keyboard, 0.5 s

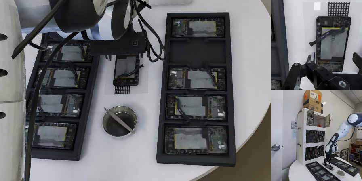R -128 838 656, 1 100 3, -100 1 4, 82. Camera 864, -10 83 54, 99 12 0

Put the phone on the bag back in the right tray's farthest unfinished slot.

> f11 s2 x1
